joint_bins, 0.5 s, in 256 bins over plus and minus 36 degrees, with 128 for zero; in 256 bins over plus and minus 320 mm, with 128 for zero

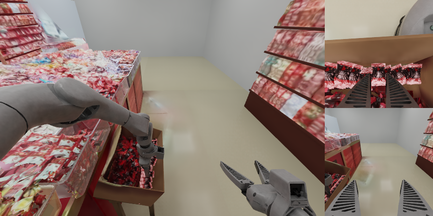R joints -128 3 9 -163 5 -16 7, 340 -260 103, 93 1 -37, 2 -100 1, 119. L joints -38 14 136 -76 -57 35 -29, 487 113 -195, 0 0 -100, -100 4 0, 41. Base. Camera 46 28 550, 83 0 -55, 0 -100 0

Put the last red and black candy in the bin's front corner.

128 128 128 128 128 128 128 253 139 123 128 142 132 122 127 88 128 128 128
